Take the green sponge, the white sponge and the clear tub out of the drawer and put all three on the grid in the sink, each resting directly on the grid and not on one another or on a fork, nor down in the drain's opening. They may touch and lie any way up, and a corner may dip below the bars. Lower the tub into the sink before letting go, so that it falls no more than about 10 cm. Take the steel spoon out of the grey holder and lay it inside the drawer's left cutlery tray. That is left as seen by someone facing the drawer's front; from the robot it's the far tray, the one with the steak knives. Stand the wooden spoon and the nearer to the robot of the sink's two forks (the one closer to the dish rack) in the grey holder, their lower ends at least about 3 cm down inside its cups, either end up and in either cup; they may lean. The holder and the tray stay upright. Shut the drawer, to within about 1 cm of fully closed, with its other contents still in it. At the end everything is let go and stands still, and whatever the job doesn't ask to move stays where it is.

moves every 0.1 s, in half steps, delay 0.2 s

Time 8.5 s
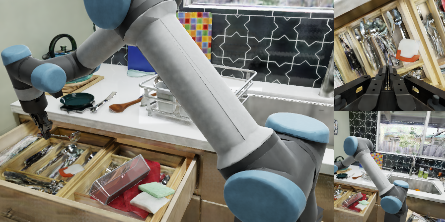C525 R395631471511596525578507438004

R446654536541448466496
R469624530527466479496
R484600525518480489496
R493568518509490494514
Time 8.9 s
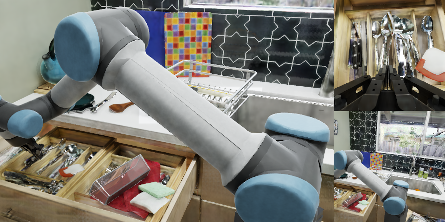C525 R386651475518586547593501463004

R496542511506494497510
R497522505502498500510
R498512502502498500510
R498506500
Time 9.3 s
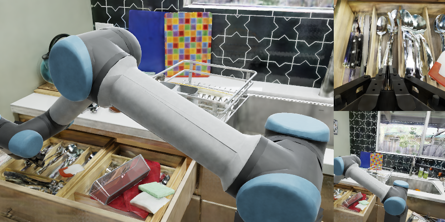C525 R385659477518584551595499467014

hold
hold
hold
hold
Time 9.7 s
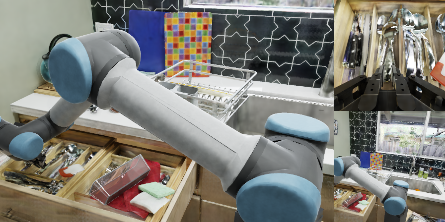C525 R385659477518584552595500468014

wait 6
R502482489498502498500
R502464479495502497500
R535434457483504487500
R568410437469506475500
R621404429450512460509
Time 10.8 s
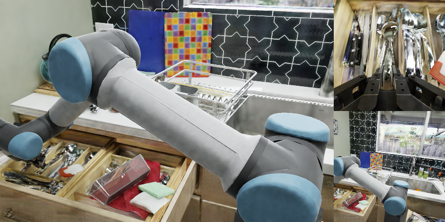C525 R386658476519584551595498468014

R663406426436518449509
R699418432427526442515
R722428436420532437515
R733438442417540434512
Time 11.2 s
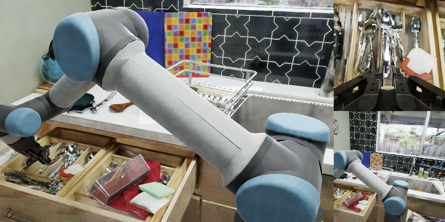C525 R400648467536588531591475466022

R738442445417544434511
R729446449423548435506
R717446453428548438505
R674454463442540449500
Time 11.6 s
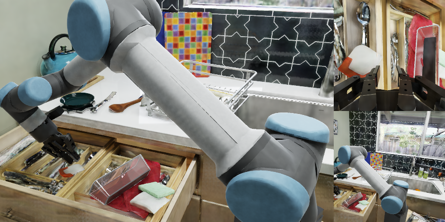C525 R429642460562578494573440468034

R637462469456534461500
R590476480471522475500
R554486486483514485500
R531494492490508492500
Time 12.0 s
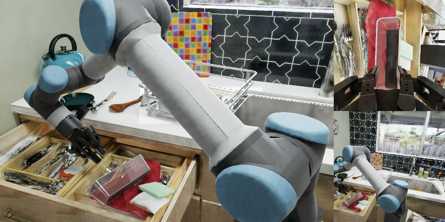C525 R449636456573560467554420473034

R517498495495504495500
R510500498
R508502499
R506502499
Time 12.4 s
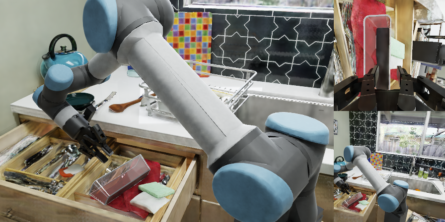C525 R452635455574556463550417475034

hold
hold
hold
hold
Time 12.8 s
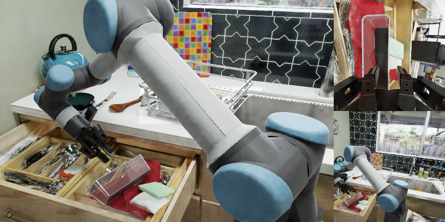C525 R453636455574555462550417475034

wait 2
R515510491
R531520482500502502500
R552534472500504502493
R567542466500504502493
R565542466500504502488
R559538469502502502488
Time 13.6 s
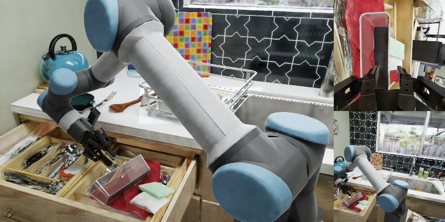C525 R457639452574555461549417475034

R543526478502500502472
R526514487502500502473
R513504496500500502478
R504498501500500502479
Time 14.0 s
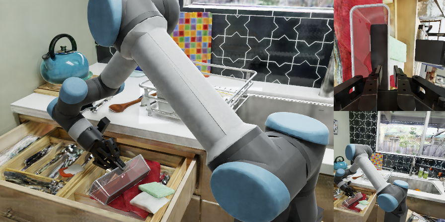C525 R464644448573555460549417474021

R500496502500500502493
R499494504
R498494502
R498494502
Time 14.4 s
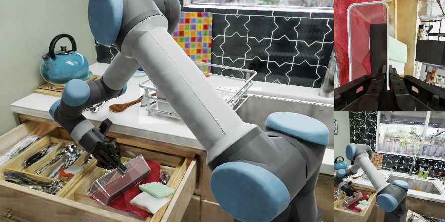C525 R465645448573556460549417474003

R498496502
R498496502
hold
hold
hold
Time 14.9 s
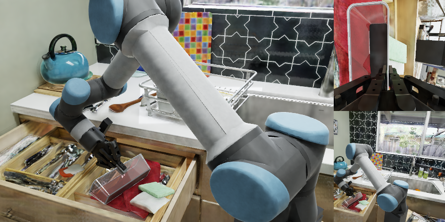C525 R465644448573556460550417474003

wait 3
R499482496
R501462494
R508426488503498504497
R515394483505496505497
R536354475510494508497
R554324470512490512497
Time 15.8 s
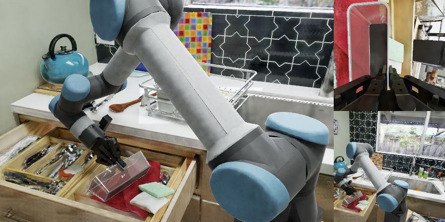C525 R465638448572557461550418474003

R574304468517488517497
R590294468520486519497
R610294476522486522497
R623298486525486524497
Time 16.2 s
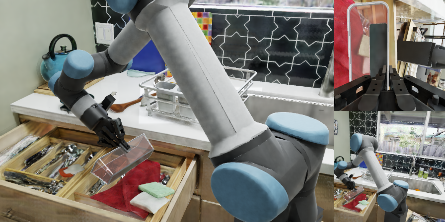C525 R471617445570563467556422471003

R638308500527486524497
R650316510527486524497
R662326522527488524497
R670336530527488524497
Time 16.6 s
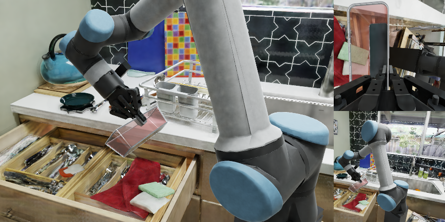C525 R486592444565573478565432467003

R682354540527490524497
R693368547527492524497
R705398555525496524497
R714420559523500524497
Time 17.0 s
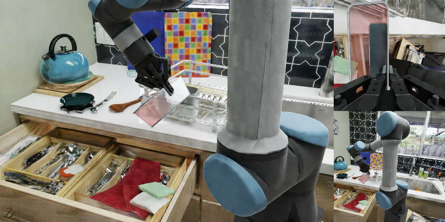C525 R507572448558581489573443464003

R721456564517504525497
R725484567515506526497
R726516569511508525497
R726538571507510525497
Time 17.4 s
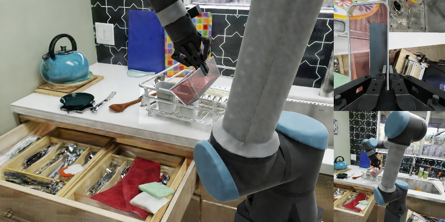C525 R533563456548587496579455459003

R721562574505512526497
R715580577505512526497
R704598583505510528497
R693614589507508529497
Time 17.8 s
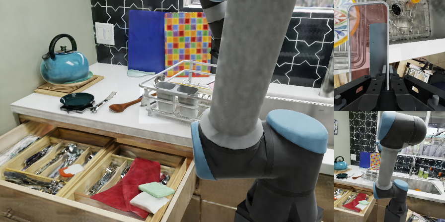C525 R559568466538592497582465454003

R669626594510506531497
R648634597512504532497
R610620582511502528497
R581602567510500523497
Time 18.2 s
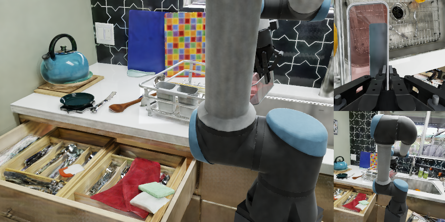C525 R581581477526596499584476450003

R551570544507500515497
R527546526504500509497
R512528512
R505516505
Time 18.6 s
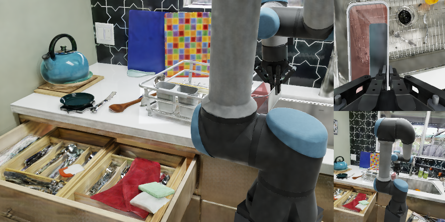C525 R591592485518598503585486449003

R502510502
R500508500
R500506498
R500504498
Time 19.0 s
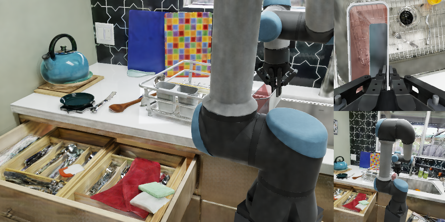C525 R591593485517599503585487449003

hold
hold
hold
hold
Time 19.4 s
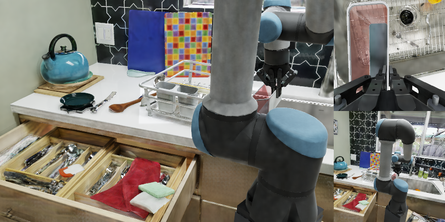C525 R591594485516599503585487449003

R506514511501500504497
R510528521503500506497
R521568547509498515497
R529602572512496522497
R533636592517494525497
R531660604517492529497
R523676608519488529497
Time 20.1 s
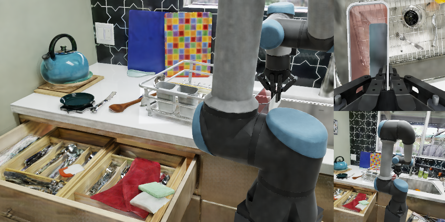C525 R593603491510599506586495450003

R513686607519484527497
R500694600518482523497
R486700594518480519497
R482700580515480514497
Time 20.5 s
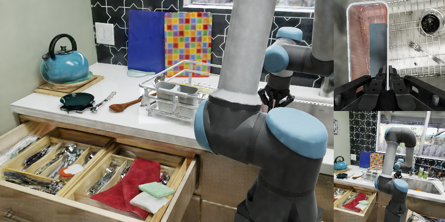C525 R596625504497599513589509454003

R480698569512482512497
R483674552510486508497
R484650537507490505497
R490618524505494503497
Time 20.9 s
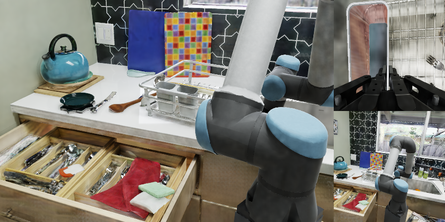C525 R594648513490598519591517462003

R493592518
R496562511502498500521
R497538509500498500521
R499520506500498500521
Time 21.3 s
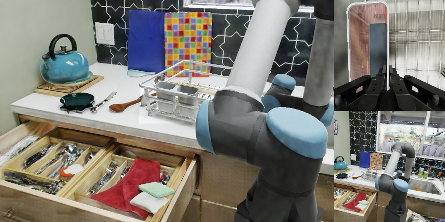C525 R593662515488597520592519464003

R499510506500498500521
R499504504500498500509
R499502504
hold
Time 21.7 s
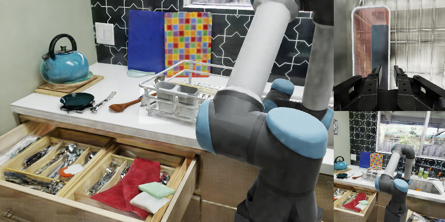C525 R593665515488597520592519465024

hold
hold
hold
hold
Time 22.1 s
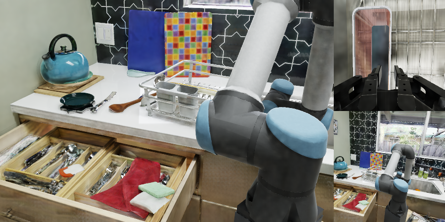C525 R592665516488597520592519466024

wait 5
R507480493500506498500
R512462488500510498500
R530440474499538492500
R546424461498564486500
R564428450492594479500
R577434443489618474500
R584452438487634472500
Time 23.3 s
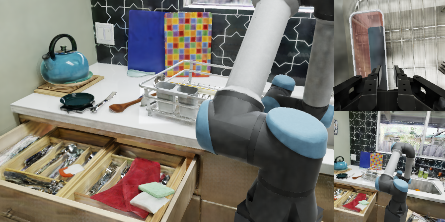C525 R596658513494598520585515450024

R586464438485644472500
R586482436487650472505
R586496436489652472505
R586510436490654469506
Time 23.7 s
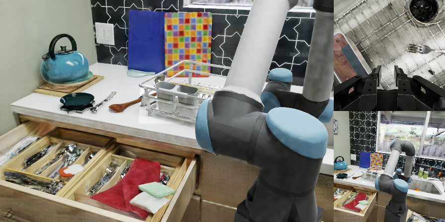C525 R606654505514598510546502411024

R584520438492654467506
R582532438490652465500
R582542436489650463500
R576546440485642464500
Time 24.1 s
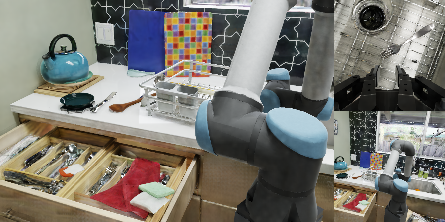C525 R616655497527596491483496402030

R573550442483634464500
R559542453484608470500
R546534463488584476500
R530524476491556483500
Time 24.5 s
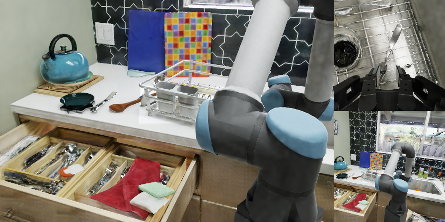C525 R625661490528591468431497428030

R518514487494534491500
R511508492497518494500
R508504497500508498500
R506502499
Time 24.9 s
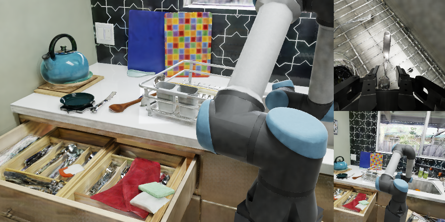C525 R628663487526587459416499445030

R504502499
hold
hold
hold
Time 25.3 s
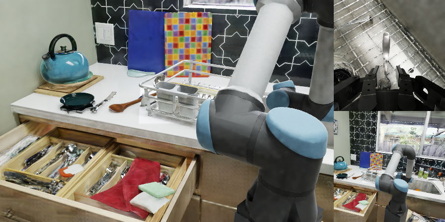C525 R629664487526587459415500447030

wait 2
R504516499
R509534496
R513550494
R515560491
R514558489
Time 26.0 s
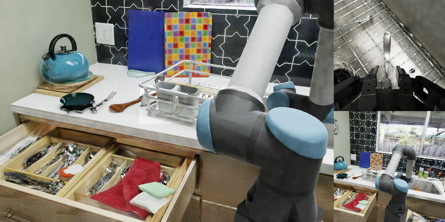C525 R629666487526587459415500447030

R512556490
R509540492498500498470
R505526495498500498470
R504514497498500498470
